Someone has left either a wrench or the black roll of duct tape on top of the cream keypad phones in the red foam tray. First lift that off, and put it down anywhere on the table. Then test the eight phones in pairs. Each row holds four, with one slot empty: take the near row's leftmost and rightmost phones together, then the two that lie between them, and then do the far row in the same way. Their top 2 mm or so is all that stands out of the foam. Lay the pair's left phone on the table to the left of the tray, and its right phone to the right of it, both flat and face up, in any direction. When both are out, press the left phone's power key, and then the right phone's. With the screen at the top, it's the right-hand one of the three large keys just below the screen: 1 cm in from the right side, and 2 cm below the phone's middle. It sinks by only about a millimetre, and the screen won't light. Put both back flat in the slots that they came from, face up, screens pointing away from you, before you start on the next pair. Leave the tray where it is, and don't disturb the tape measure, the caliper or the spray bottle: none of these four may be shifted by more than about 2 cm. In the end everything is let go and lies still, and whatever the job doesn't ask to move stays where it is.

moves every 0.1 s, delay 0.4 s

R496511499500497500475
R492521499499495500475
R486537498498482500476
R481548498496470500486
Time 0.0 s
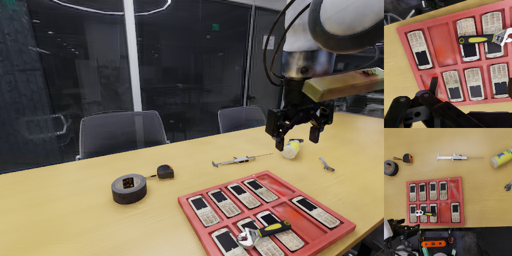C518 R559546356513599510403515482084e617456252

R481552498495460500495
R483550498494455500500
R486545500494453500500
R488541502494452500500
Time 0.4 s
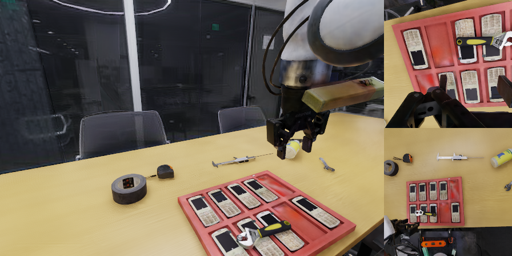C518 R557552355513599511405515473061e617455254

R489539503495451500500
R489538503495451500500
R490539502495451500500
R490540502494451500500
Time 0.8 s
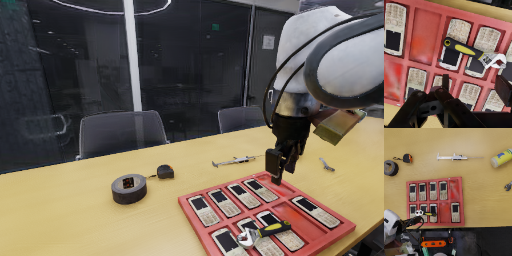C518 R552566354508599510426512434059e617451263

R491544503495451500500
R491547504495451500500
R492551504495456500500
R493554504496460500500
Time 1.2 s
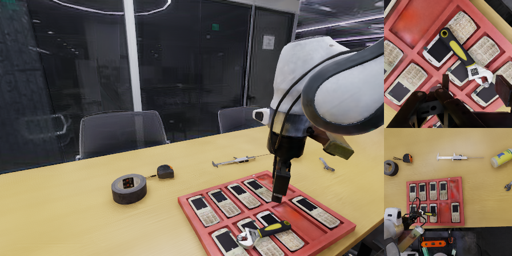C518 R550577353503600507466507406059e615449274

R494549505497472500500
R494542505498482500500
R494527506499491500500
R494515507500495501500
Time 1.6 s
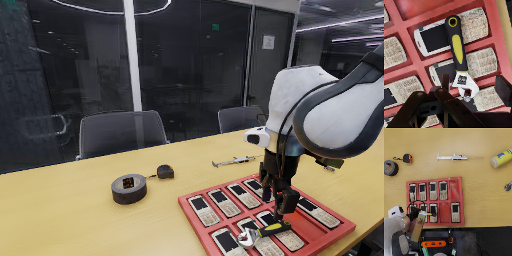C518 R548590352500600502512502401059e609447287

R494506508
R494501508
R494500507
R494500506
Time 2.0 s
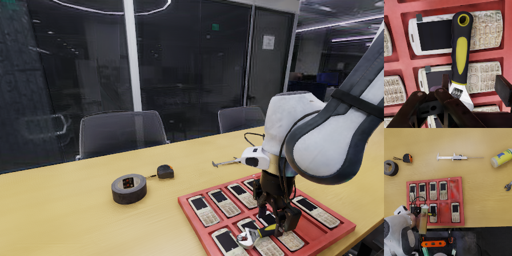C518 R548601352501600500531499405059e600448298

R496500505
R498501503
R499501502
hold
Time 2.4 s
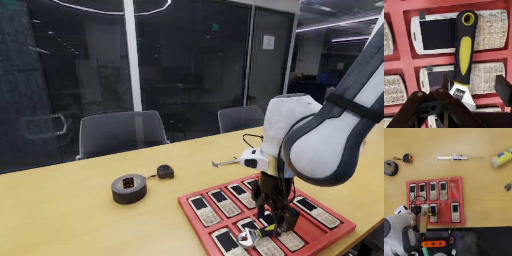C518 R547602353500600500532500405059e598448299

hold
hold
hold
hold
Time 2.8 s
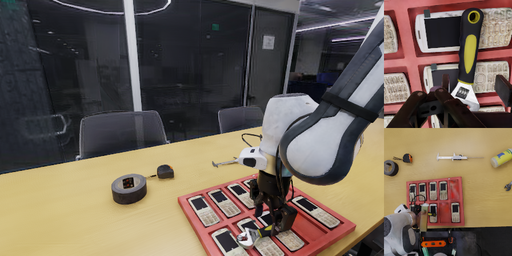C518 R547602354500600500532500405059e598449300

R500508501500501500500
R500516502500502500500
R500521501
R501523501
R500517500
R499510501
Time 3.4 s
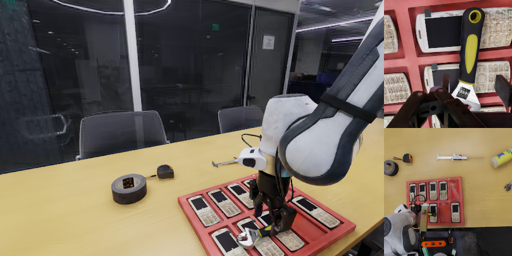C518 R546603354499600500532501405059e597449301

R498504501
hold
hold
hold
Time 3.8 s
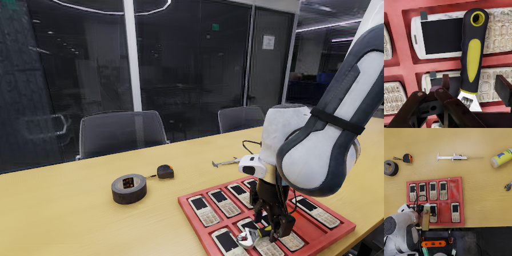C518 R547608354500600500531500405059e592450305

R500500499500500500460
R500500499500500500460
R500500499500500500460
R500500499500500500462
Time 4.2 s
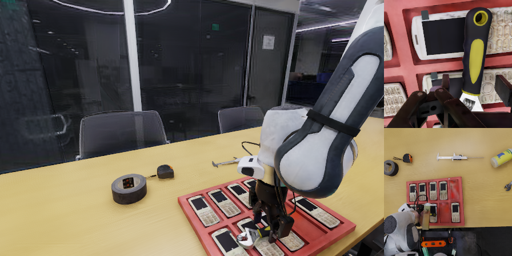C518 R546609355500600500531500405059e591451306

R500495499500500500471
R500490499500500500480
R499481501500500500485
R498471504500500500485
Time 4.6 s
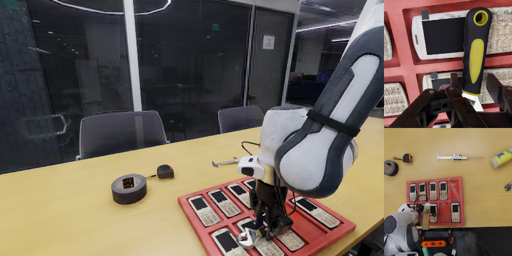C518 R546609355500600500531500405035e591451306

R493466524499500499485
R488465544
R484473569
R483483586
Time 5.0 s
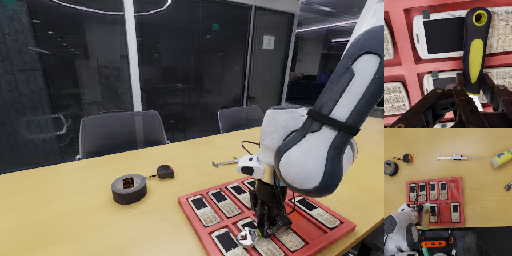C518 R546608355500600500531500405025e592451305

R481494595
R478504598498499498490
R475509599498499498490
R473510599498499498490
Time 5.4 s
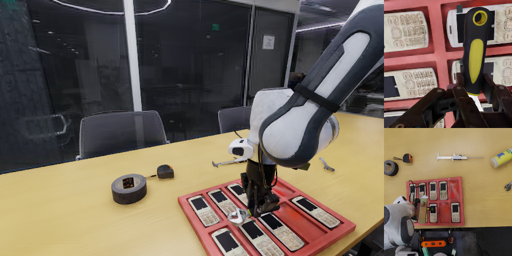C518 R541599367498600501531501405025e593450305

R472510599498499498490
R471509600497499498490
R471516596497499498490
R472523593
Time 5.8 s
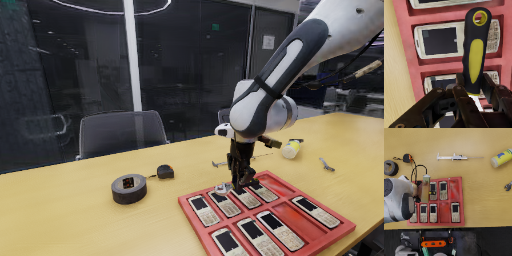C518 R534597394498600502531502405025e585457317

R479533571
R485540550
R492537529
R495529517
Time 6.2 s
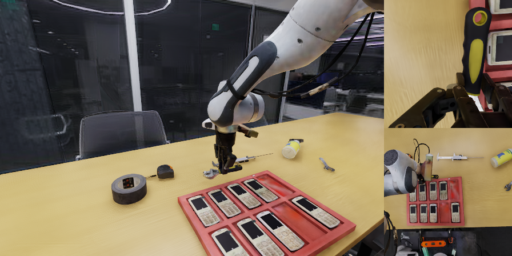C518 R526599421500600502533502405025e576469333

R497516511
R498507510
R501503507
R503503505
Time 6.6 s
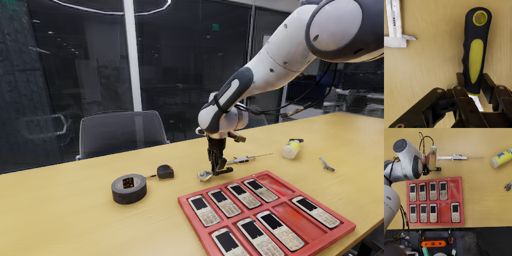C518 R522612434501600500533500406025e570484344

R504503504
R504503503
R504503503
R504503503
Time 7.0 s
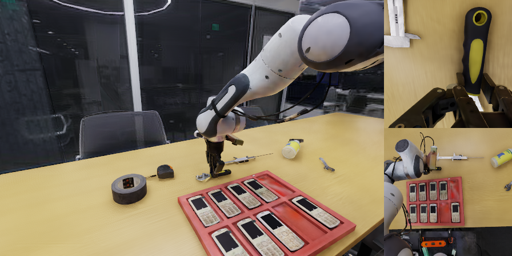C518 R521615436501600501533500406025e569487346

R503503501
R503503500
R502503499
R502503499
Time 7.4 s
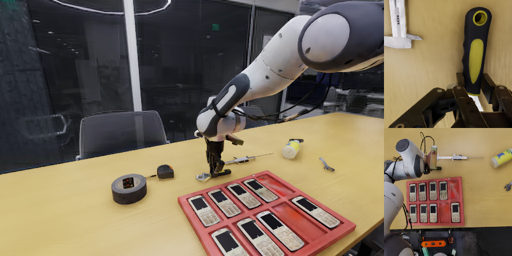C518 R521615437500600500533500406025e570487347

R502503499
R502503499
R502503499
R502503499
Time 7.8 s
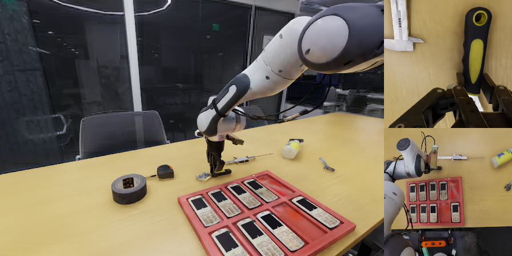C518 R521615437500600500532500405025e570488347

R502503499
R502503499
R502503499
R502502499500500500534
R502502499500500500534
R502502498500500500534
R500498500501500500526
R499487501501500500518
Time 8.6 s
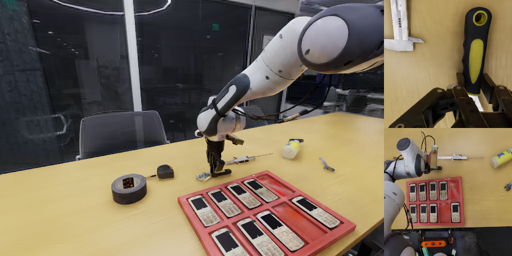C518 R521615437500600500532500405025e570488347

R499477501501500500510
R509463493501502500500
R521452483501504500500
R545455463500514500515
